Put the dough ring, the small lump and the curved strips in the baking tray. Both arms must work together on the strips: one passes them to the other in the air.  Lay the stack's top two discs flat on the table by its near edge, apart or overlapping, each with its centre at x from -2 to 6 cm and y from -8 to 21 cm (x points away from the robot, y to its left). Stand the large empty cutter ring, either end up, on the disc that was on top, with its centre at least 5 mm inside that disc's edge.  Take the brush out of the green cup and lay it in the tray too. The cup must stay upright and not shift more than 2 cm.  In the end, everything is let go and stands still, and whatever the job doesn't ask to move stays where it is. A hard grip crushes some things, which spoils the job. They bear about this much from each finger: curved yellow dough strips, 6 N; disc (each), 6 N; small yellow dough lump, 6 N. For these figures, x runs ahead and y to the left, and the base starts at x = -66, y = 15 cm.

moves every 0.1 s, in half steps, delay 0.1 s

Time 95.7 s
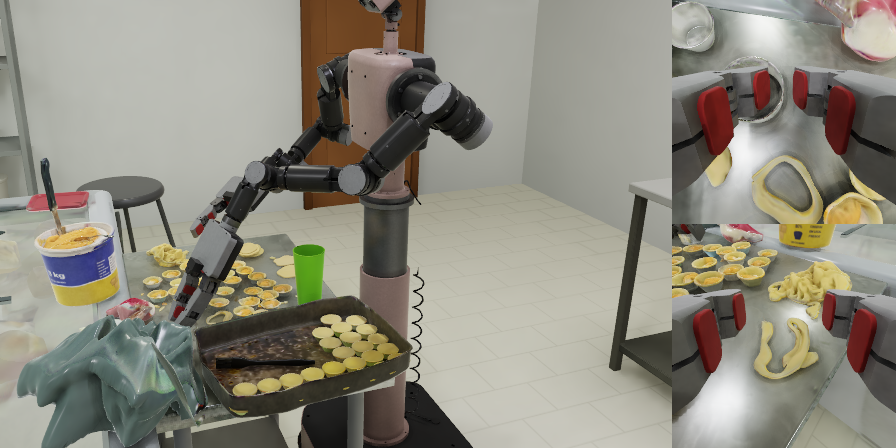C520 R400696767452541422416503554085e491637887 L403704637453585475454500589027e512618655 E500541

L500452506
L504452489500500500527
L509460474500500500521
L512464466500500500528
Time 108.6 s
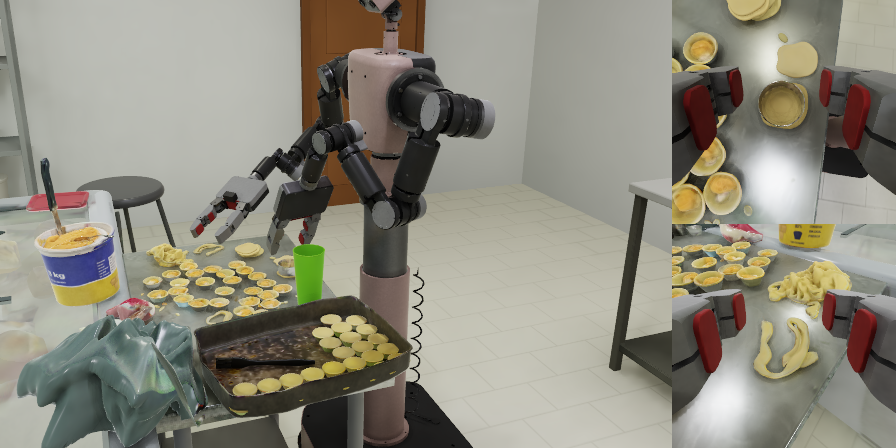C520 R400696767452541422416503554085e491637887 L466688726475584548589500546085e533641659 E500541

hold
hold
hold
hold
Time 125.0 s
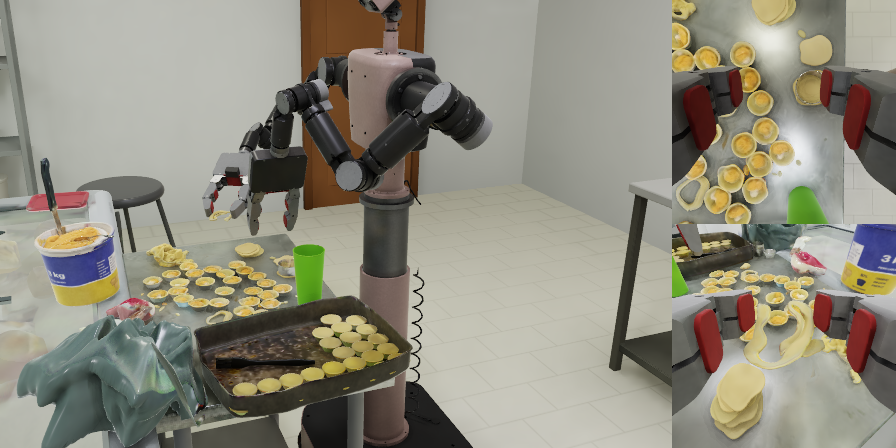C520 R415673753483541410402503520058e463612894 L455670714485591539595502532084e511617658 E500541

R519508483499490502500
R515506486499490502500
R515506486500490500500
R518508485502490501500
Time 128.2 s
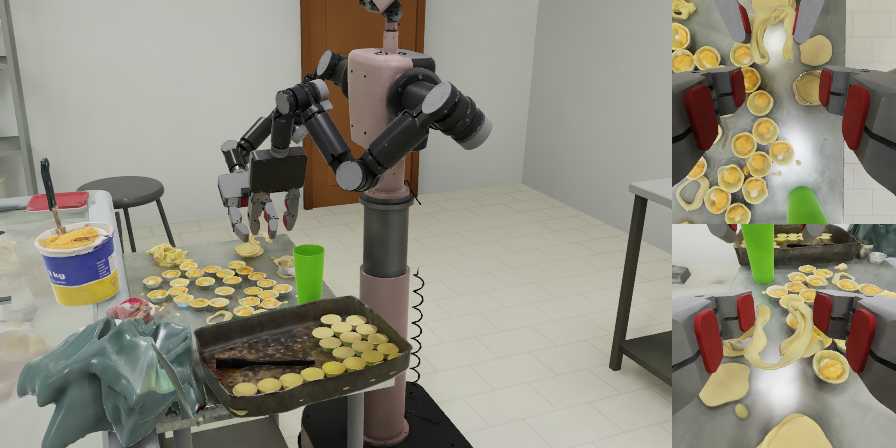C520 R445682730530542414405503468058e452623863 L455670714485591539595502532085e511617658 E500541

R506496494498498499500
R508496496
R512488491
R517476487
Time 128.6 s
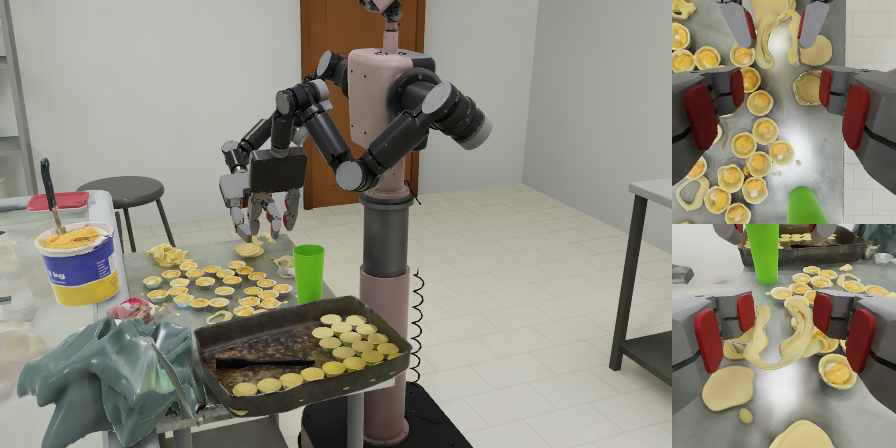C520 R447681729531541414406503467058e452625862 L455670714485591539595502532086e511617658 E500541

R512482491
R505496498
hold
hold
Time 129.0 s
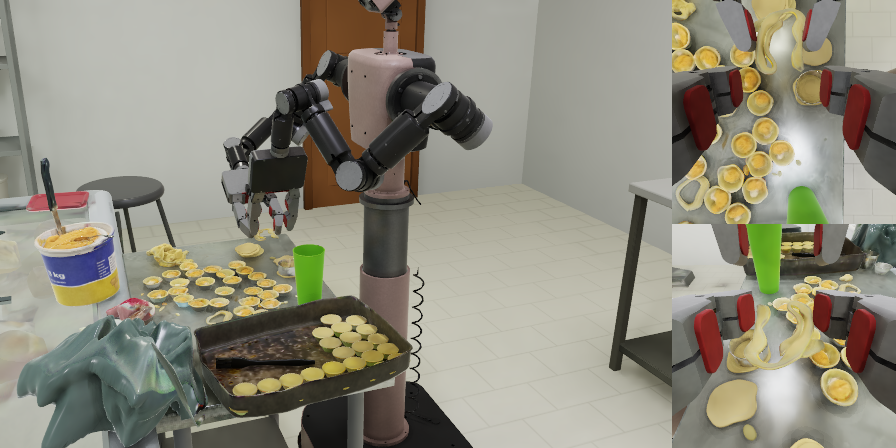C520 R450677726532540414406503467058e452624862 L455670714485591539595502532085e511617658 E500541

hold
hold
hold
hold
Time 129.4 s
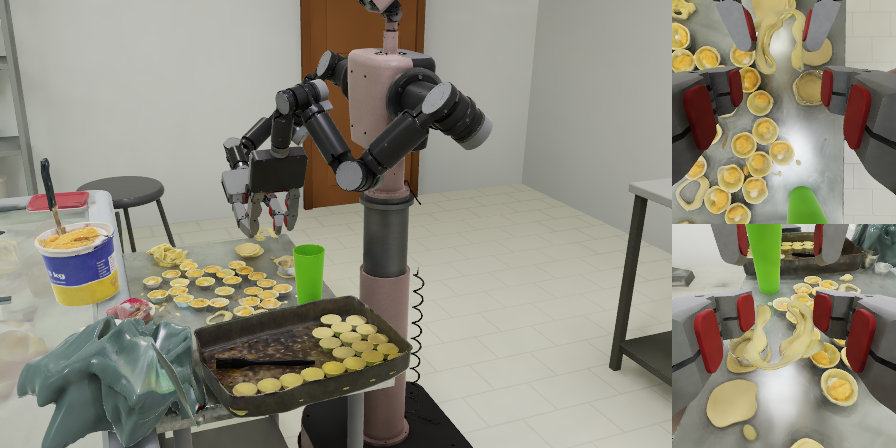C520 R450677726532540414406503467058e452624862 L455670714485591539595502532085e511617658 E500541

hold
hold
hold
hold
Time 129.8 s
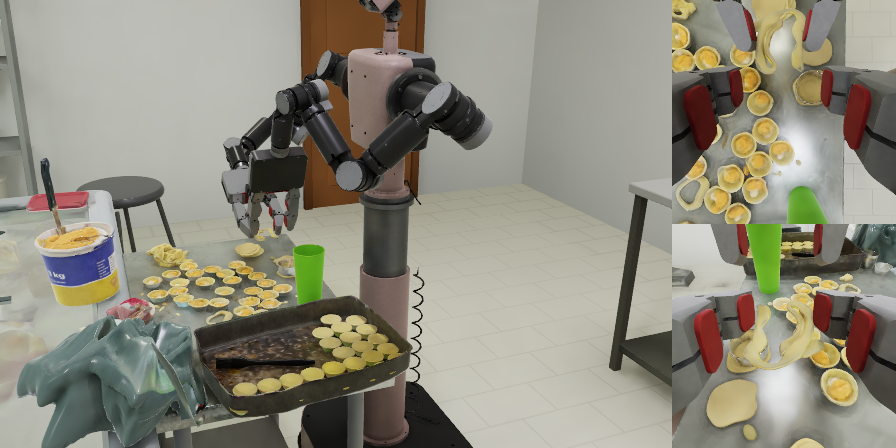C520 R450677726532540414406503467058e452624862 L455670714485591539595502532086e511617658 E500541

hold
hold
L498510506
L494520511
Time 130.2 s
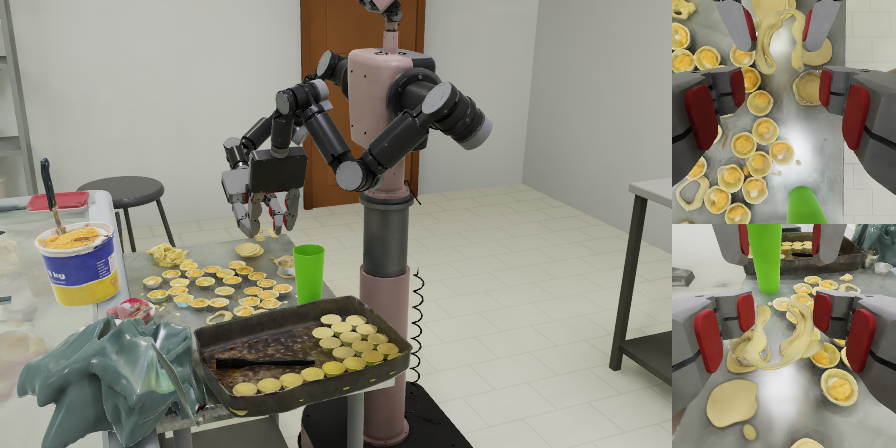C520 R450677726532540414406503467058e452624862 L455670714485591539595501532085e511617658 E500541

L495518509
L495516509e497494484
L493520513498502499500e496492482
L495526509
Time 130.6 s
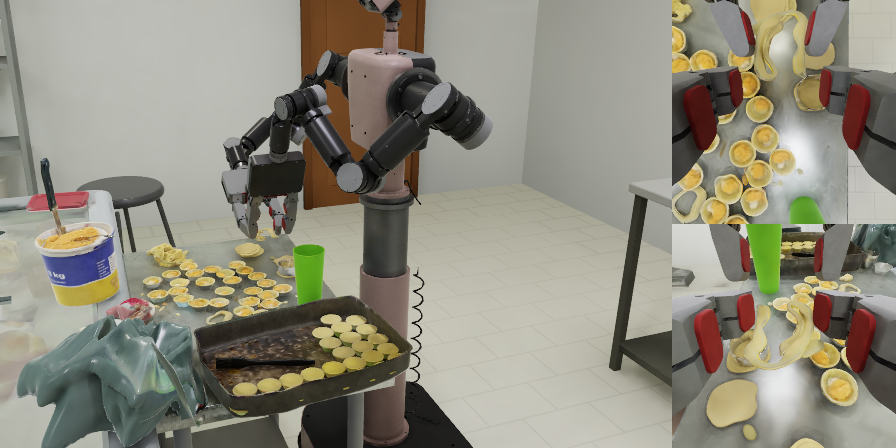C520 R450677726532540414406503467058e452624862 L454674717486591539595501531086e512618658 E500541

L495522509
L495518509
L497512508
L498512506e498496487
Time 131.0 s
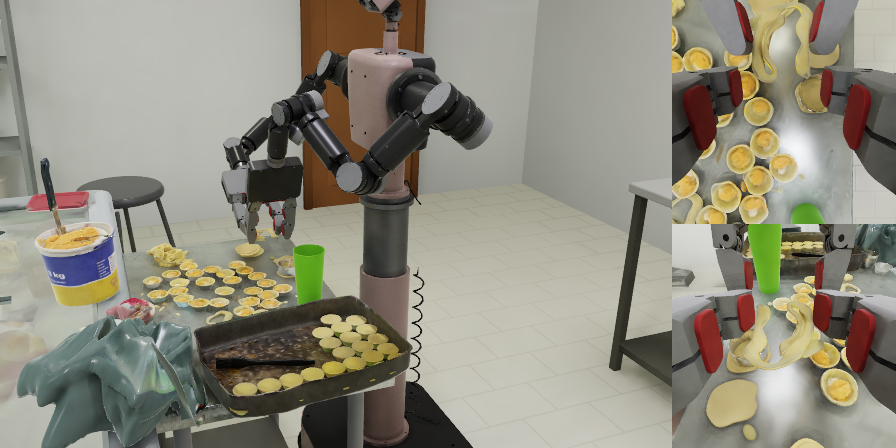C520 R450677726532540414406503467058e452624862 L453678718486591538595501531085e511618657 E500541

L498514506e499496485
L497516501
L498514506
L498512506
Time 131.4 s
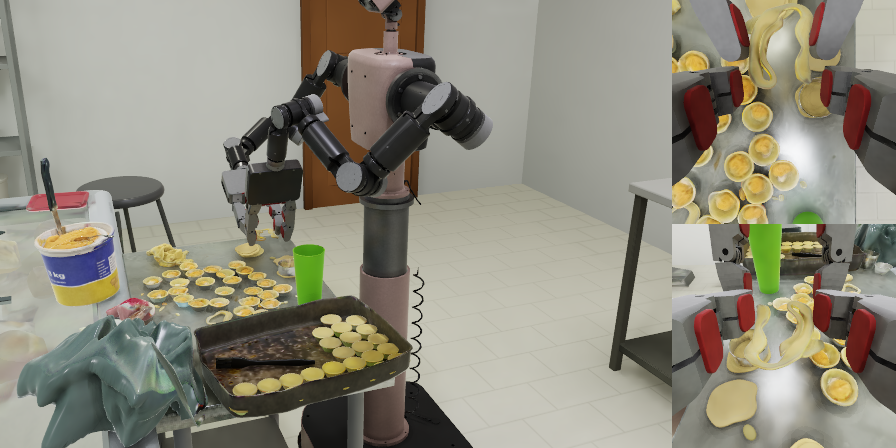C520 R450677726532540414406503467058e452624862 L452680720486591539595501531086e511618656 E500541

L499510504
L499508504
L499508504e498496493
L499508504e499494491
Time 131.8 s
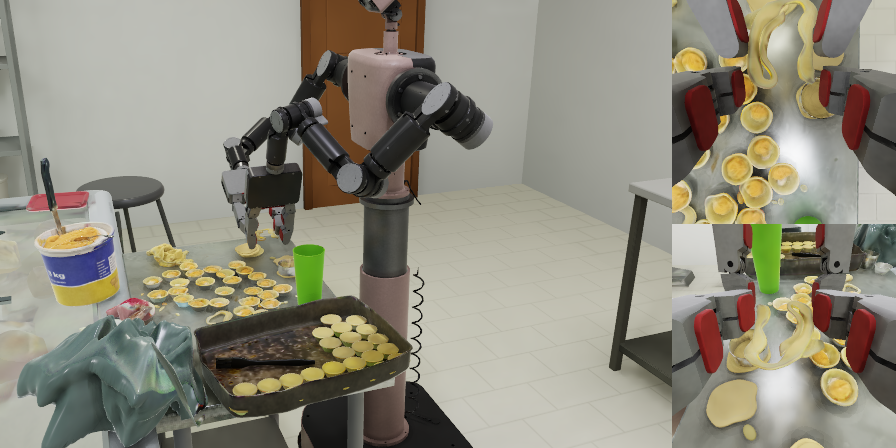C520 R450677726532540414406503467058e452624862 L452683721486591539595501531085e512618656 E500541

L500508500
L500506500
L499504502
L499504502
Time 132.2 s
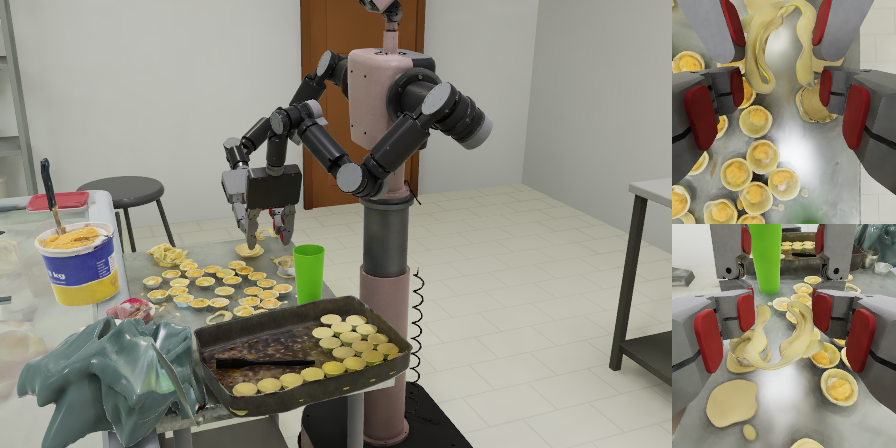C520 R450677726532540414406503467058e452624862 L452684722486591539595501530086e512618655 E500541

L499504502
L499506502
L499504502
L500504500
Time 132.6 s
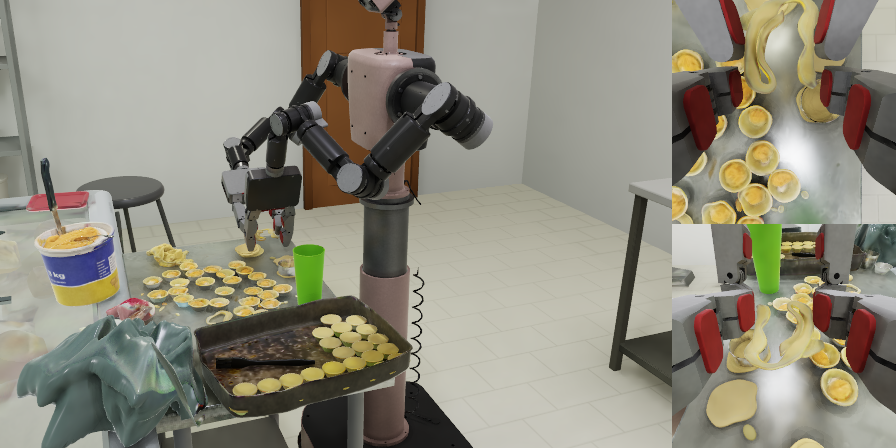C520 R450677726532540414406503467058e452624862 L451685722486591539595501531085e512618655 E500541

L499504502
L499504502
L499504502
L499504502
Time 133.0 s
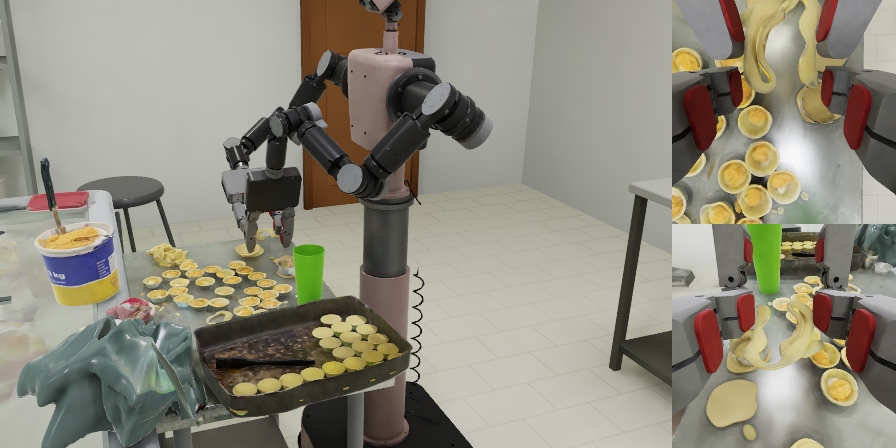C520 R450677726532540414406503467058e452624862 L451686722486591538595501531086e512618655 E500541

L500504500
L500502500500500500486
L500500500500500500486
L500500500500500500496
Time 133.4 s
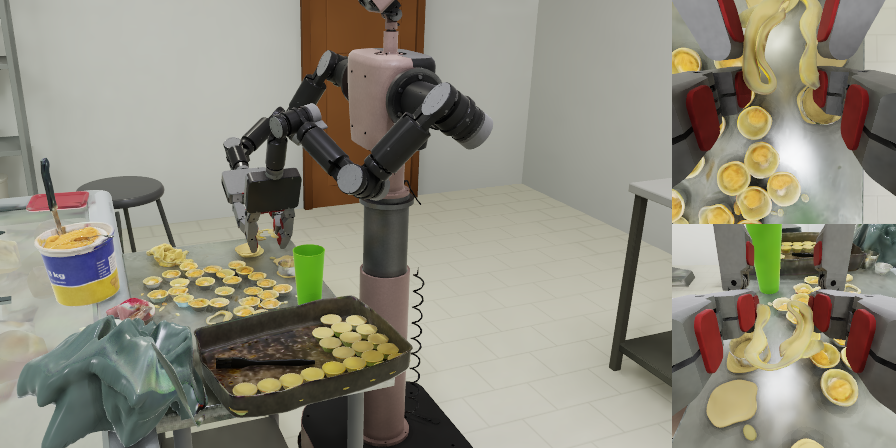C520 R450677726532540414406503467058e452624862 L451687722486591539595501531070e512619655 E500541

L500502500500500500492
L500500500500500500495
L500500500500500500493
L500500500500500500509
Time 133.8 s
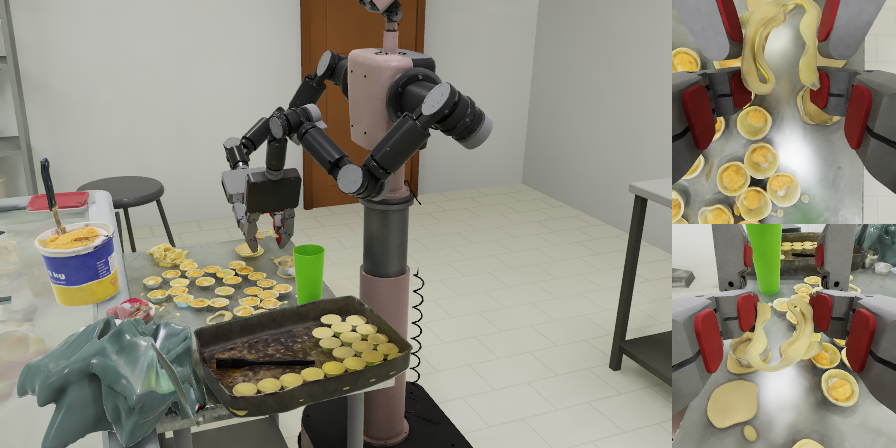C520 R450677726532540414406503467058e452624862 L451687722486591539595501531056e512619655 E500541

hold
L500500500500500500507
hold
hold
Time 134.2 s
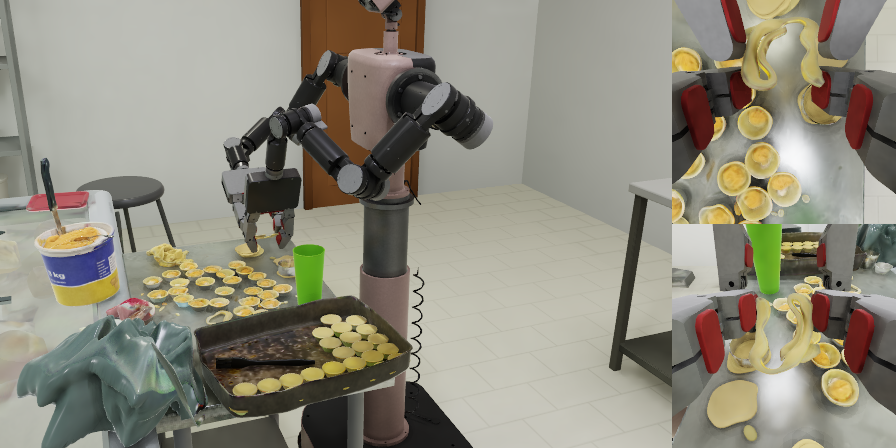C520 R450677726532540414406503467058e452624862 L451687722486591538595501531055e512619655 E500541

hold
hold
hold
hold
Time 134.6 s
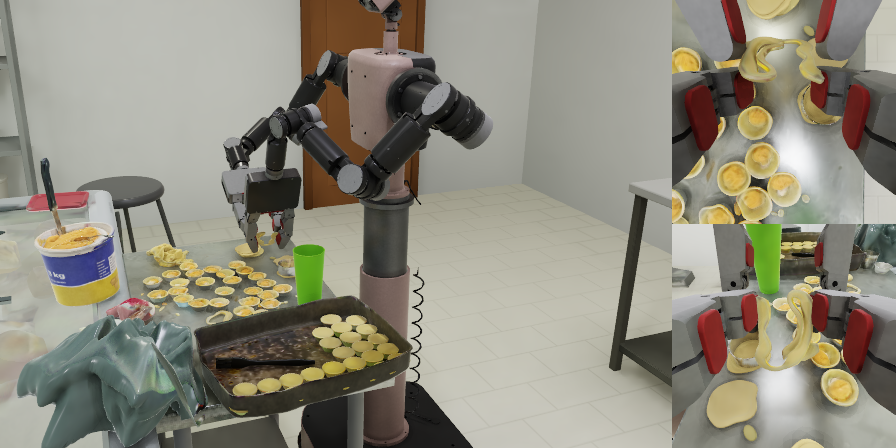C520 R450677726532540414406503467058e452624862 L451687722486591538595501531057e512619655 E500541

hold
hold
hold
hold
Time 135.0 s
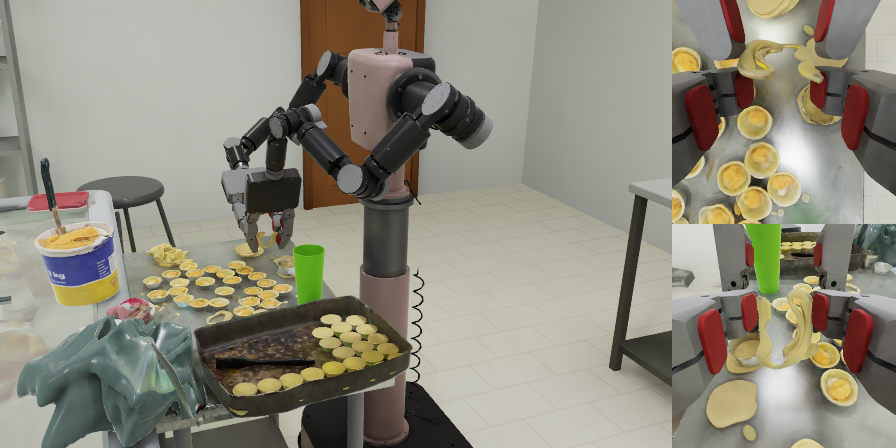C520 R449677726531540414406503467058e452624862 L451687722486591538595501531055e512619655 E500541

hold
hold
hold
hold
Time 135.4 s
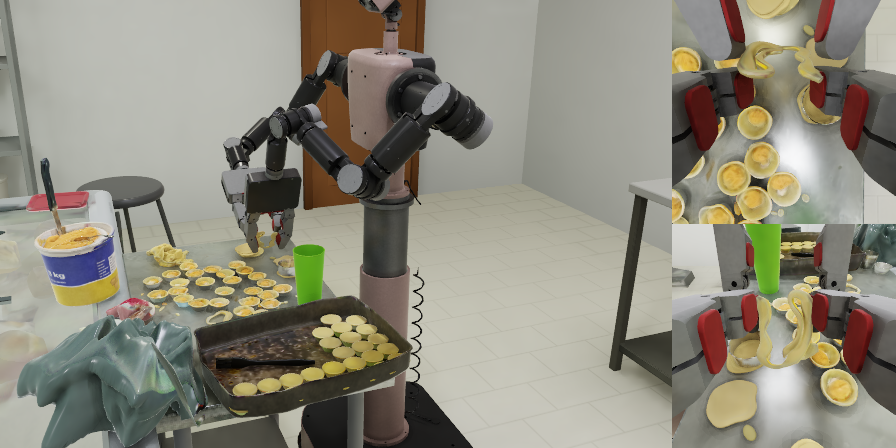C520 R449677726531540414406503467058e452624862 L451687722486591538595501531057e512619655 E500541

hold
hold
hold
hold
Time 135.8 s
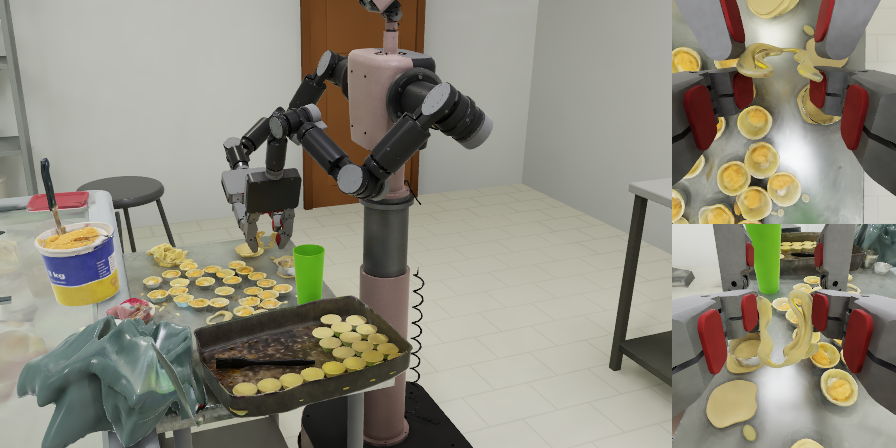C520 R449677726531540414406503467058e452624862 L451687722486591538595501531055e512619655 E500541

hold
hold
hold
hold
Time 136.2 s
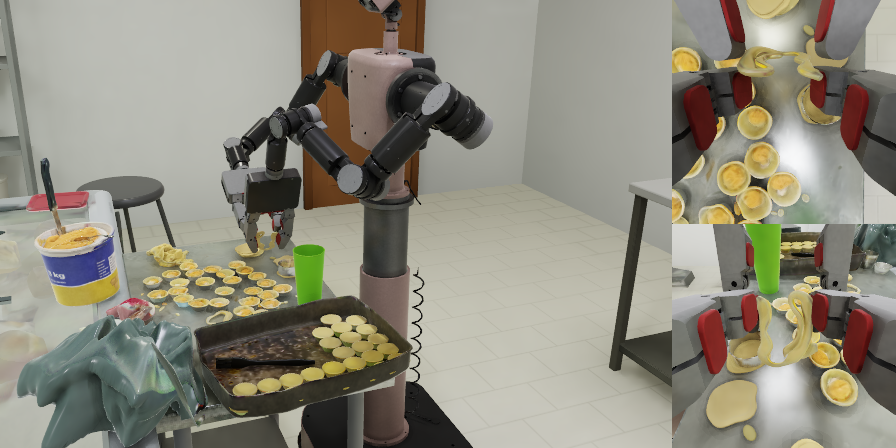C520 R449677726531540414406503467058e452624862 L451687722486591538595501531056e512619655 E500541

hold
L500498500500500500506
hold
hold
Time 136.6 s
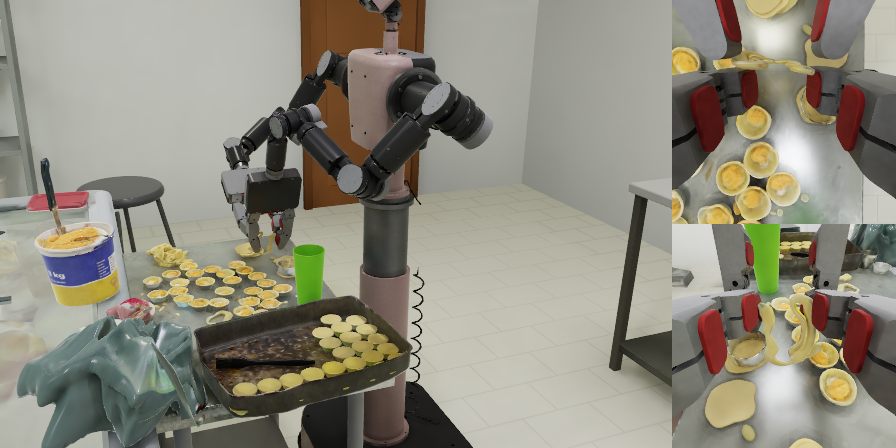C520 R449677726531540414406503467058e452624862 L451687722486591538595501531054e512619655 E500541

hold
hold
hold
hold
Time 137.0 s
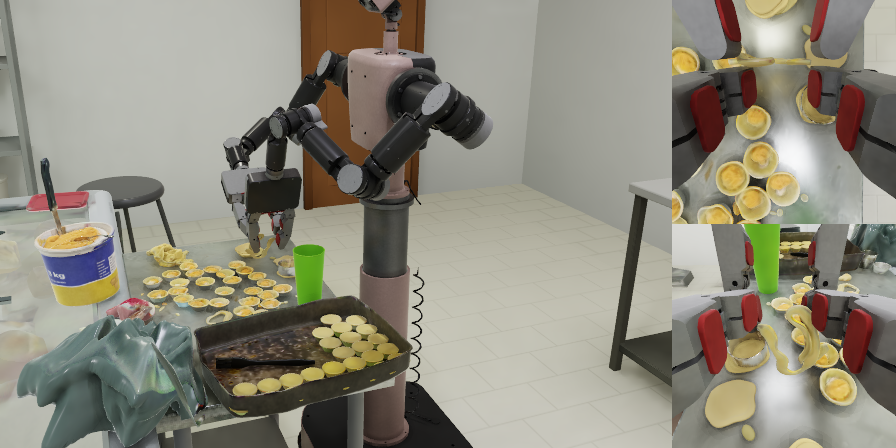C520 R449677726531540414406503467058e452624862 L452687722487591538595501531057e512619655 E500541

hold
L500500500500500500505
hold
hold
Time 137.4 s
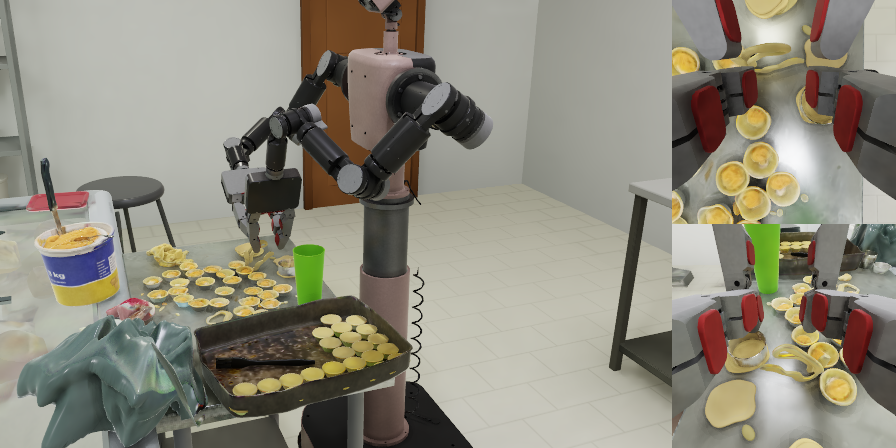C520 R449677726531540414406503467058e452624862 L452687722487591538595501531053e512619655 E500541

L500500500500500500506
hold
hold
L501500498500500500506
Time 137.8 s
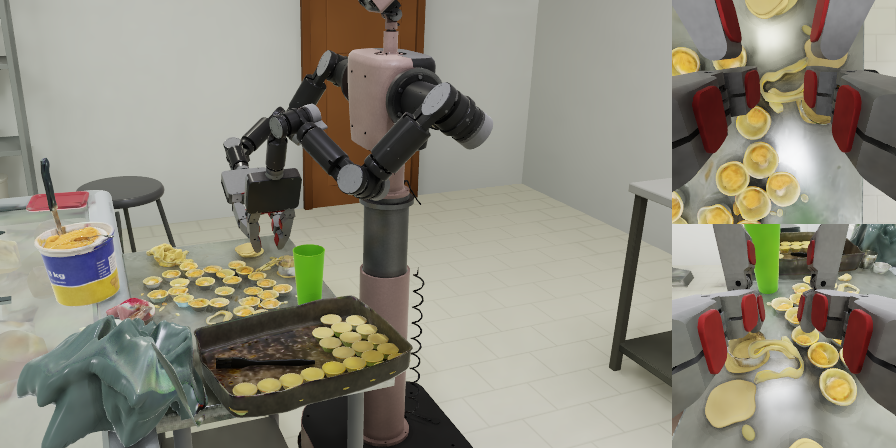C520 R449677726531540414406503467058e452624862 L451687722487591538595501531054e512619656 E500541

hold
hold
L500500500500500500505
hold
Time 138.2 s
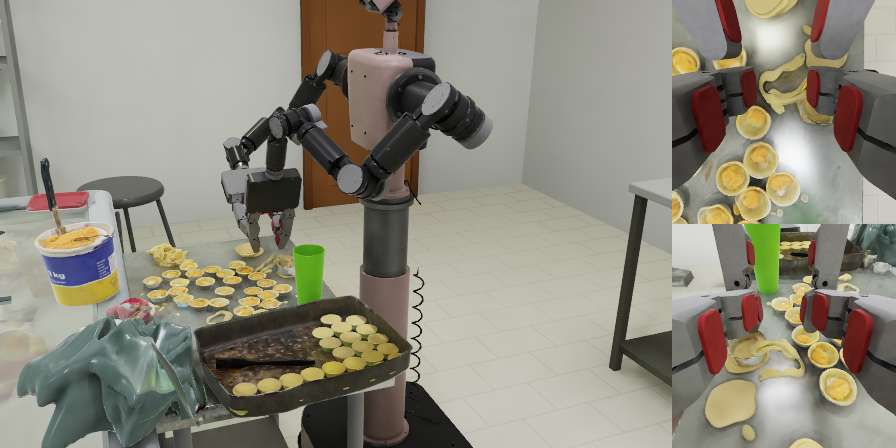C520 R449677726531540414406503467058e452624862 L451687722487591538595501531056e512619656 E500541

hold
L500500500500500500505
hold
hold
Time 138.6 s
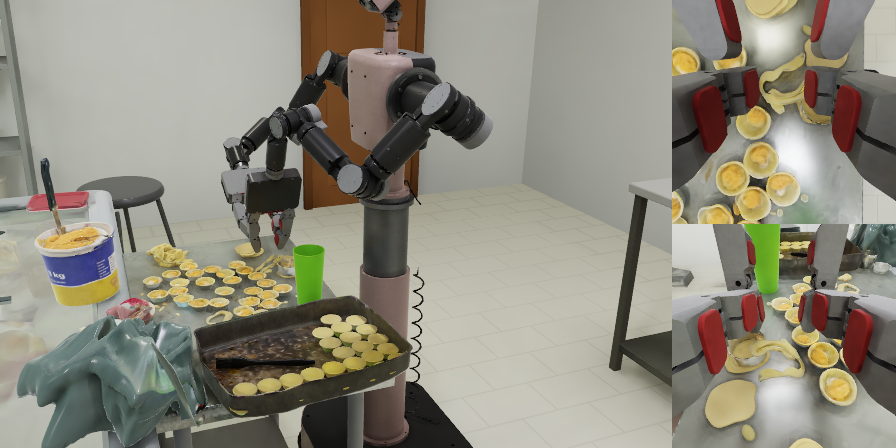C520 R449677726531540414406503467058e452624862 L451687722487591538595501531054e512619656 E500541

hold
hold
hold
hold
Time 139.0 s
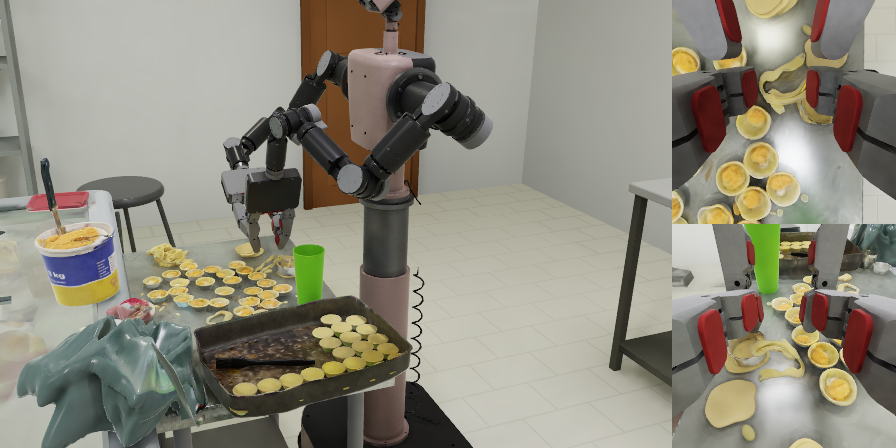C520 R449677726531540414406503467058e452624862 L451687722487591538595501531057e512619656 E500541

hold
hold
hold
hold
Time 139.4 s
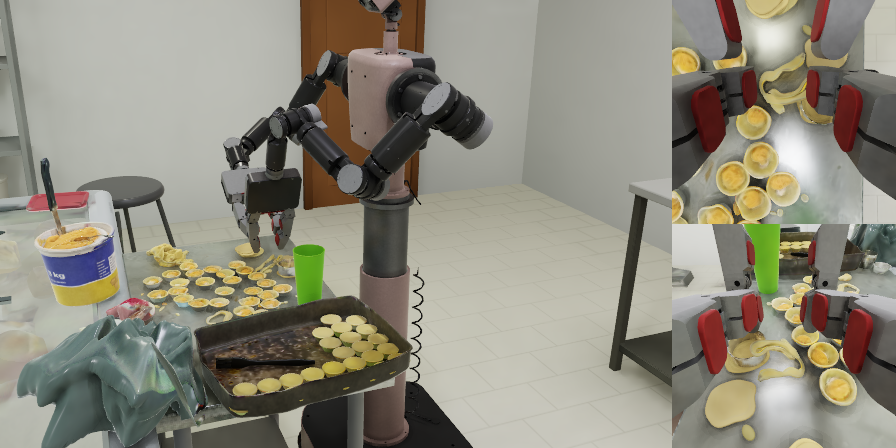C520 R449677726531540414406503467058e452624862 L451687722487591538595501531055e512619656 E500541

hold
hold
hold
L500498500500500500505
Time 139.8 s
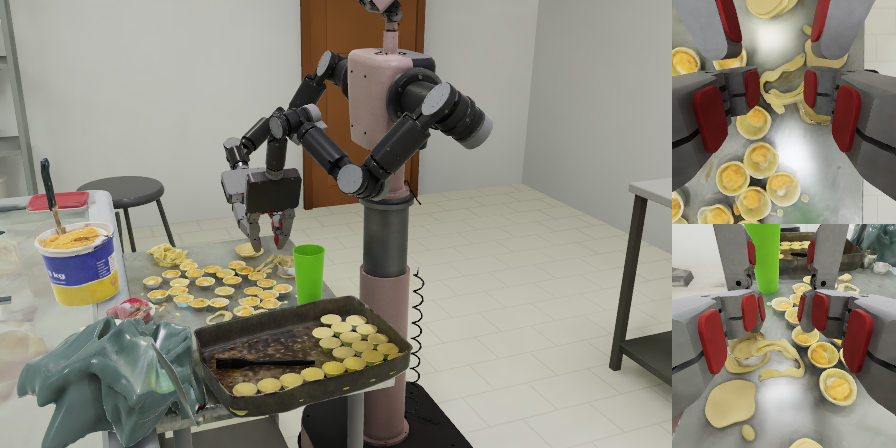C520 R449677726531540414406503467058e452624862 L451687722486591538595501531055e512619656 E500541

hold
hold
L500500500500500500506
hold
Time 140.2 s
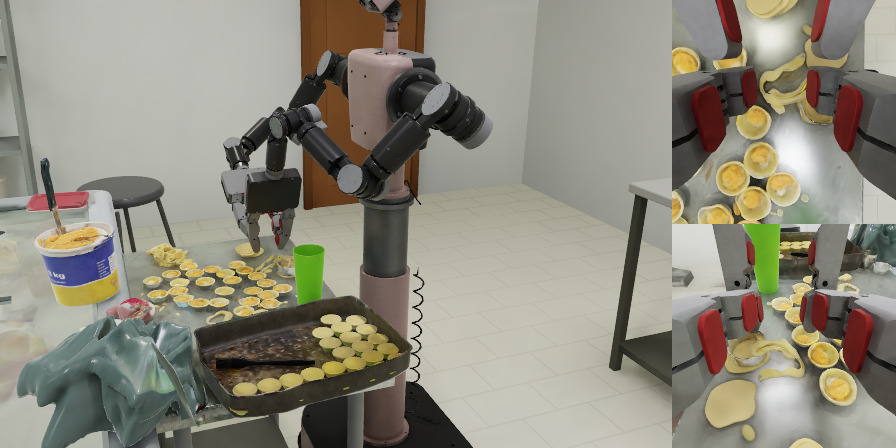C520 R449677726531540414406503467058e452624862 L451687722486591538595501531056e512619656 E500541

hold
L500500500500500500505
hold
hold
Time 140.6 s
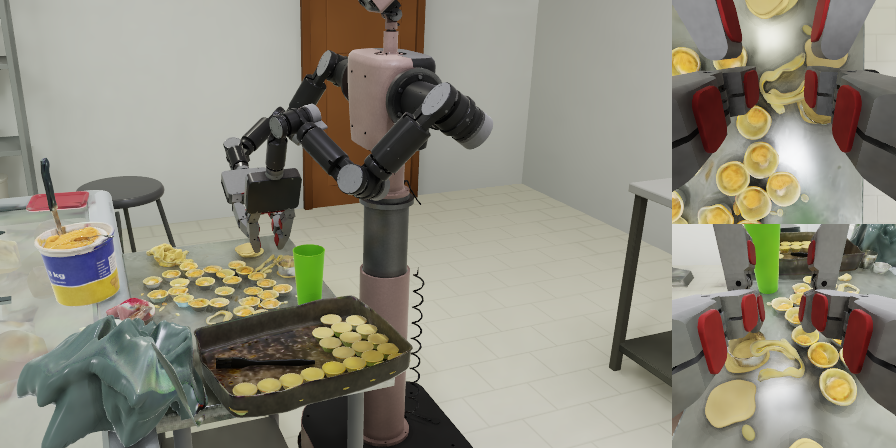C520 R449677726531540414406503467058e452624862 L451687722486591538595501531053e512619656 E500541

hold
hold
hold
hold
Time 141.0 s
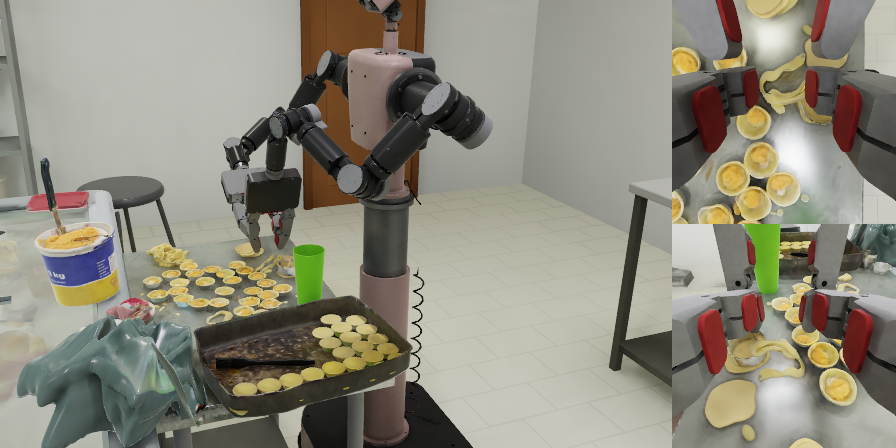C520 R449677726531540414406503467058e452624862 L451687722486591538595501531056e512619656 E500541

hold
hold
hold
hold
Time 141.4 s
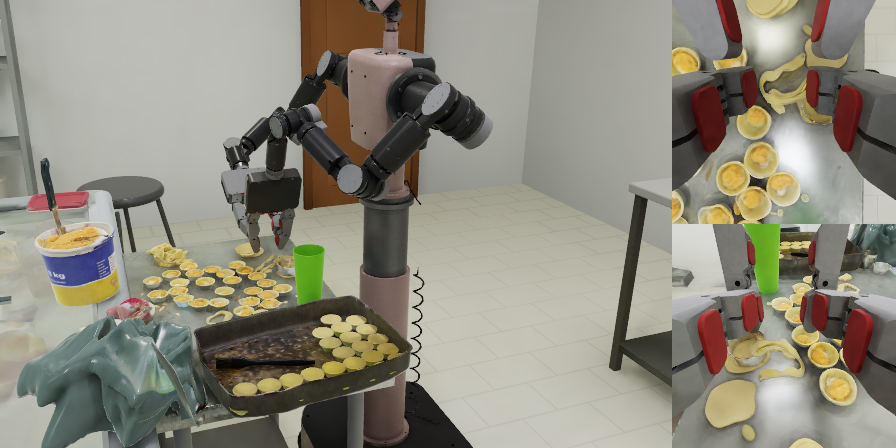C520 R449677726531540414406503467058e452624862 L451687722486591538595501531055e512619656 E500541

hold
hold
hold
hold
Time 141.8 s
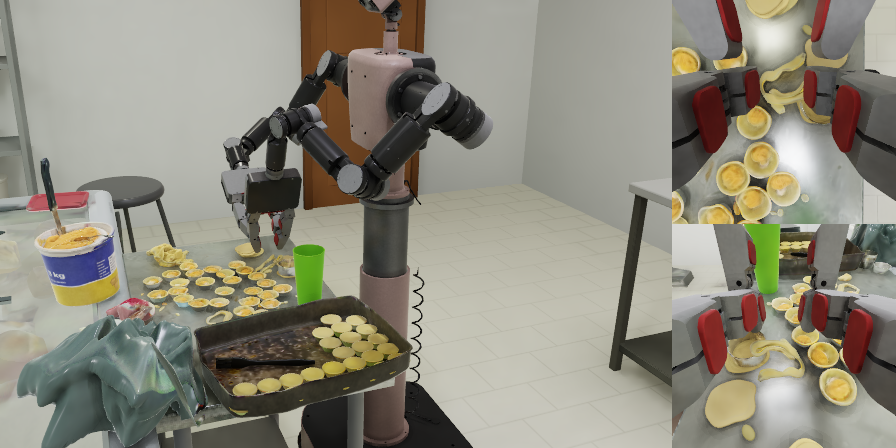C520 R449677726531540414406503467058e452624862 L451687722486591538595501531054e512619656 E500541

hold
hold
hold
hold
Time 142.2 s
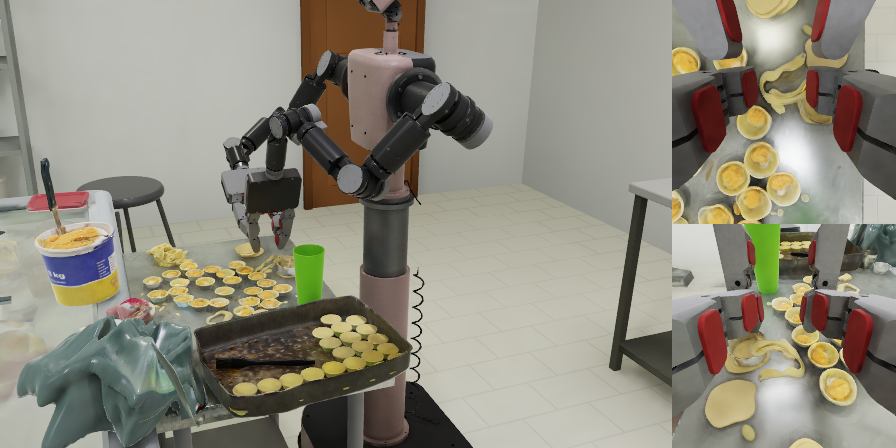C520 R449677726531540414406503467058e452624862 L451687722486591538595501531057e512619656 E500541

hold
hold
hold
hold
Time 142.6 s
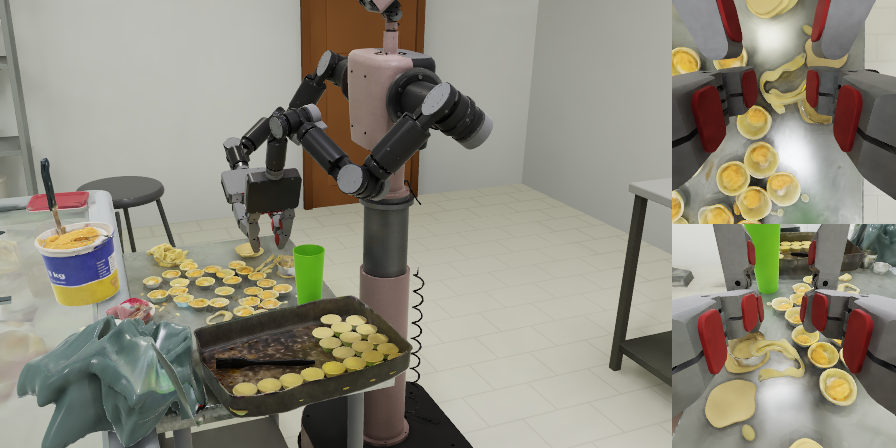C520 R449677726531540414406503467058e452624862 L451687722486591538595501531054e512619656 E500541

hold
hold
hold
L500500500500500500505
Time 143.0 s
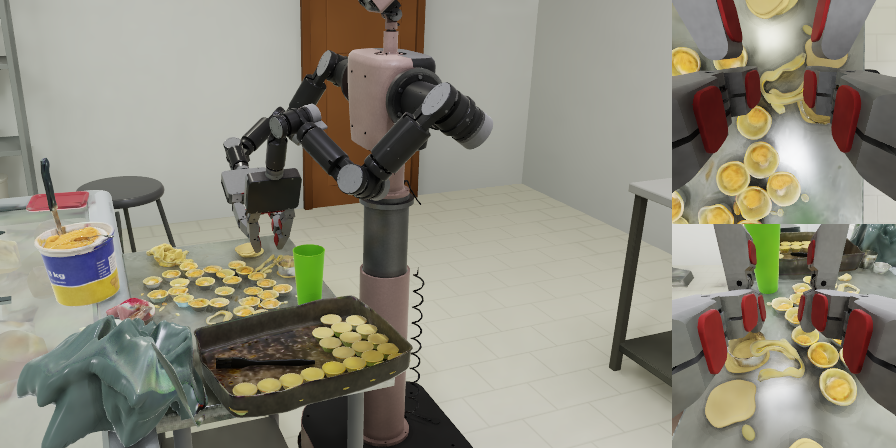C520 R449677726531540414406503467058e452624862 L451687722486591538595501531054e512619656 E500541

hold
hold
L500500500500500500505
hold
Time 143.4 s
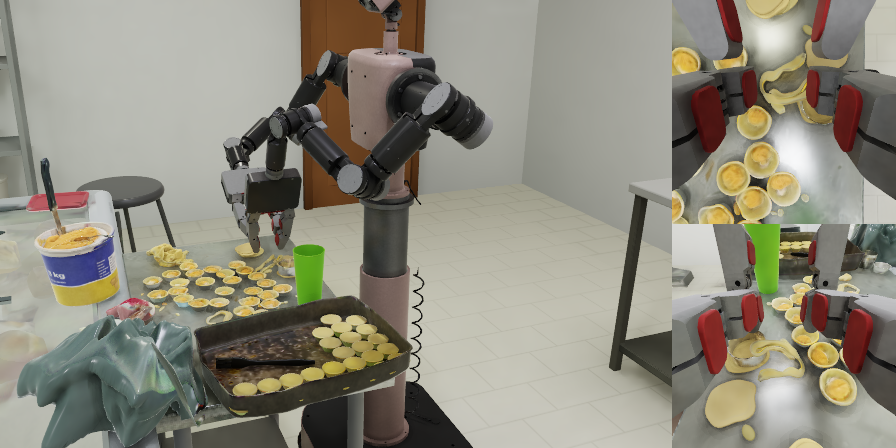C520 R449677726531540414406503467058e452624862 L451687722486591538595501531057e512619656 E500541

hold
L500500500500500500505
hold
hold
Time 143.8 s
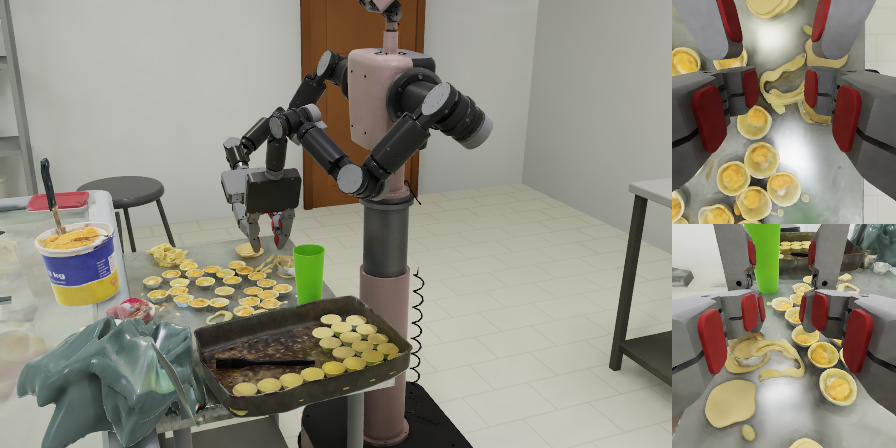C520 R449677726531540414406503467058e452624862 L451687722486591538595501531053e512619656 E500541

L500498500500500500506
hold
hold
R499500502500498500513 L501490492500500500512
